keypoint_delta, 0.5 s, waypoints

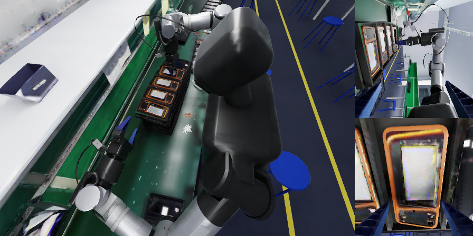R -23 628 754, 2 100 1, 33 -1 94, 82. L -193 511 276, 22 0 98, 0 -100 0, 103. Camera 884, 0 86 52, 100 0 0

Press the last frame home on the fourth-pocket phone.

R519494494507501526489501476 L500500500500496500500505500
